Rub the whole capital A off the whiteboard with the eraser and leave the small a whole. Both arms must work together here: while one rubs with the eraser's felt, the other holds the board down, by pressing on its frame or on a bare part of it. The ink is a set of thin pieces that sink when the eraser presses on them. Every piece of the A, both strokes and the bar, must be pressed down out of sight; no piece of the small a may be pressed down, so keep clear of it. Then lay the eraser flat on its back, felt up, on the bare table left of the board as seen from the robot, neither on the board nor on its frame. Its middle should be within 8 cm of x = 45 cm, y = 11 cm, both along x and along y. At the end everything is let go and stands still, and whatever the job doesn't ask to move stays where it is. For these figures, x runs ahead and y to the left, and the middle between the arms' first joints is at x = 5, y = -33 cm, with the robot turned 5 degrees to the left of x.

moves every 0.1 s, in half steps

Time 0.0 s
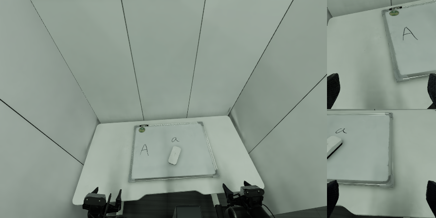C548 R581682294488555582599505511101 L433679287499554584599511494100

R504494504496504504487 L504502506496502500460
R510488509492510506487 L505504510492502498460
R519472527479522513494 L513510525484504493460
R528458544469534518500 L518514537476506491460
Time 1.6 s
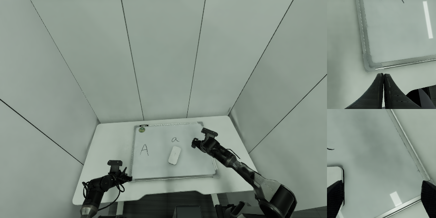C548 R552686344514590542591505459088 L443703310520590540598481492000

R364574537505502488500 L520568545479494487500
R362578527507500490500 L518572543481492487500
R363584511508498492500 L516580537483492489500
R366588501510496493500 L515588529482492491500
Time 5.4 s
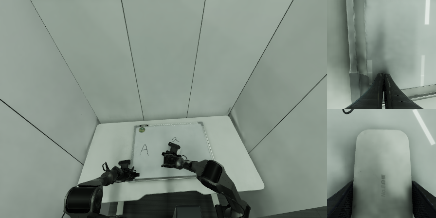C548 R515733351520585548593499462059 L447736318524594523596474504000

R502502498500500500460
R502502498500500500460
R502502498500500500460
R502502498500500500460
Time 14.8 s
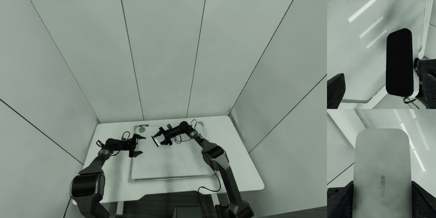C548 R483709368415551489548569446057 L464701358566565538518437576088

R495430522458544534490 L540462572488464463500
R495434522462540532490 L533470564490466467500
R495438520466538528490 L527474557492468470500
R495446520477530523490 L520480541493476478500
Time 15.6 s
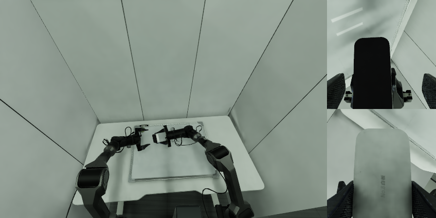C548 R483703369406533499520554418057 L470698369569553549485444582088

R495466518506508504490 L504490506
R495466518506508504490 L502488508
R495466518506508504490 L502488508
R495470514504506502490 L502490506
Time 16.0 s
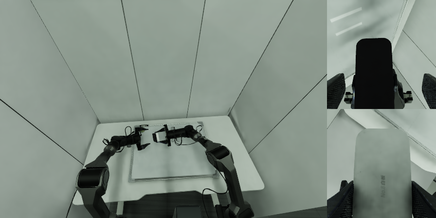C548 R483701370405532501517555418057 L471697370569553549485444581088

R495478510 L502496502
R496486506
R498494502
hold
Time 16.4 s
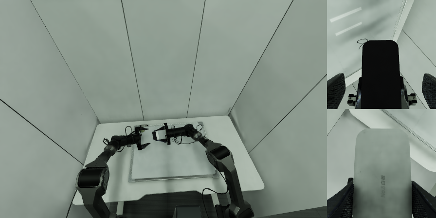C548 R483699372405531503516556418057 L471697370569552549485443581088

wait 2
L512510507
L525522513
L541534524
L548540533
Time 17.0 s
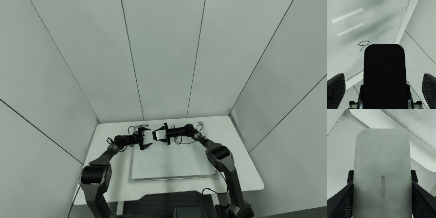C548 R483699372405531503515556418057 L475701372569554548486444582088

L544536532
L538530530
L527518521
L517510517
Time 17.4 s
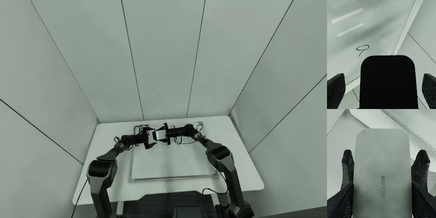C548 R483699372405531503516556418057 L481706376569554548486444582088

L509502511500498498460
L504498506500498498460
L502498504500498498460
L502500500500500498460
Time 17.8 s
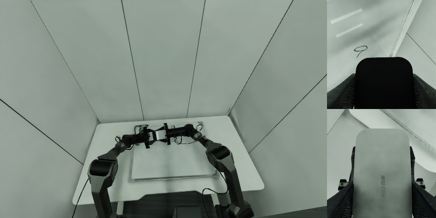C548 R483699372405532503516556419057 L482706377569553549486443581056

L502500500500500498460
L502500500500500498460
hold
hold
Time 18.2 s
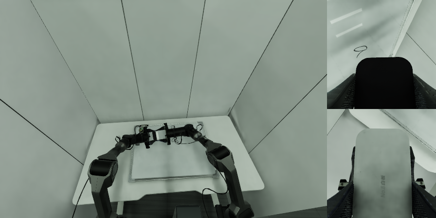C548 R483699372405532503516556419057 L482706377569553549486443581056

hold
hold
hold
R500500500500500502531
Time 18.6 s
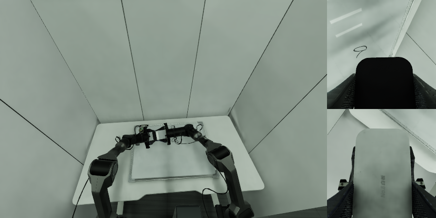C548 R483699372405532503516556419060 L482707377569553549486443581056

R500500500500500502531
R500500498500500502525
R500502498500500500506 L500498498
L500498498
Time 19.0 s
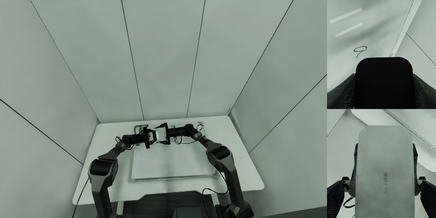C548 R483698372405531504515556419087 L482707377569553549486443581056

R500506498 L500498498
R500506498 L500496498
R510502497 L486492491
R520500497 L473486485500502504490
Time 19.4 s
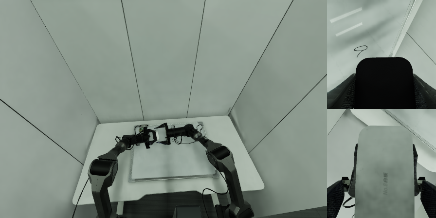C548 R483698371405531503516556419088 L482707377569553549486444581056

R544490496 L439482477501508522490
R566480497 L405480475502514540490
R578478500 L373490477503518554490
R576480500 L357496483505520558490
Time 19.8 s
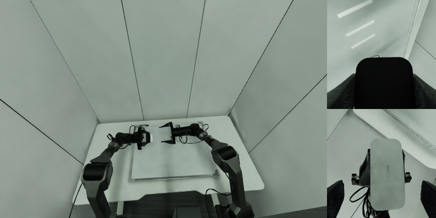C548 R492694371405530504514556418088 L468705372562566543503443582056

R556488497 L342504488507520562490
R540496494 L338512492507520562490
R522502495 L336520495507520562490
R510504495 L334524499507522564490
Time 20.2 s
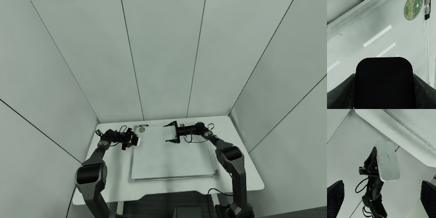C548 R498692371405530504514556419088 L443708370542582538531447579056

R504506496 L340532504507522564490
R504506498 L346542504505522564490
R504506498 L357552507505522564490
R504506498 L365554511507522566490
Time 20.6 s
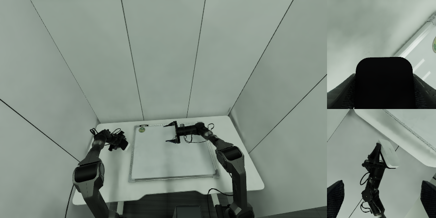C548 R498692371405530504515556419088 L421716369518592534556462573056

R504504498 L377554516509522567490
R504504500 L389554514509522567490
L407558511507522564490
L423558510507522562490
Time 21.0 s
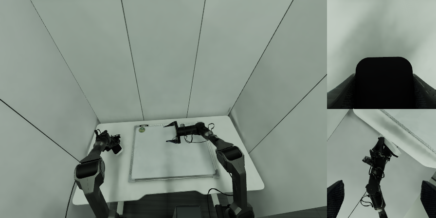C548 R499693371405531503516556419088 L404726369490593535574484565056

L445548511507518552490
L467538514508516540490
L479534515509512526490
L485536515507510518490
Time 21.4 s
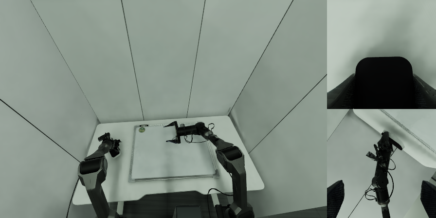C548 R499693371405531503516556419088 L397733369473589537580500560056

L493532514507508510490
L499528512506506504490
L503516510506506500490
L505506510504506500490
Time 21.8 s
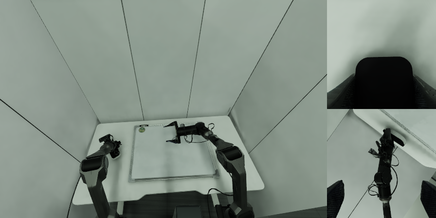C548 R499693371405531503516556419088 L396737370470588538581502559056

L506502508504506500490
L504502506
L504504506
L506502508
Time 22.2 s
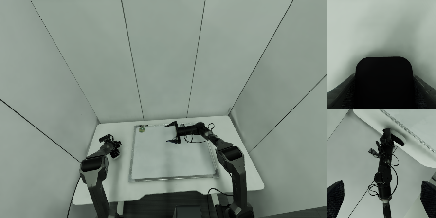C548 R499693371405531503516556419088 L397737370470587539581502558056

L504502506
L502502502
hold
hold
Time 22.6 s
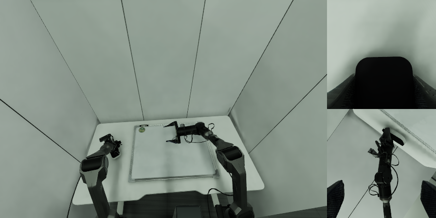C548 R499693371405531503515556419088 L397737371471587540582501557056

hold
hold
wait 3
L500502498500500500528
L500502498500500500527
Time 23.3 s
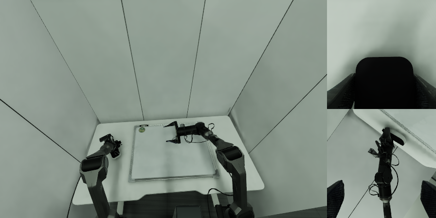C548 R499693371405531503515556419088 L397737371471587540582501557069

L500502498500500500522
L500498504500500500505
L500494506
L500496506
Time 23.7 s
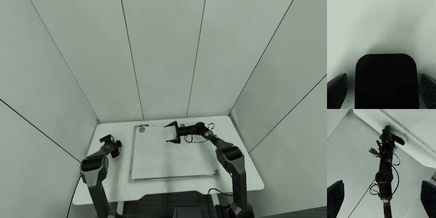C548 R499693371405531503515556419088 L397738370471587540582501557082

L498494506
L498476504
L500456502
L507414488
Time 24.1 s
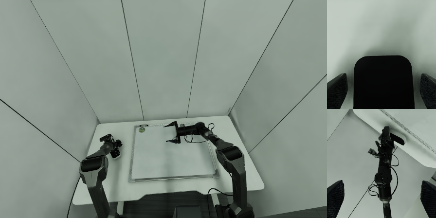C548 R499693371405531503515556419088 L398735370472587540583501556082

L513376479
L517382475
L519410475
L513450485
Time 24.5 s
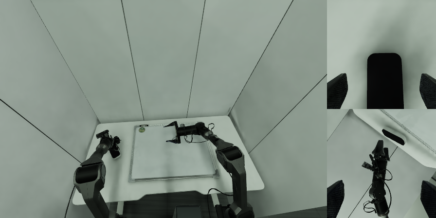C548 R499693371405531503515556419088 L399718367471587540582501557082

L507476490
L502490494
L502492496
L502490496
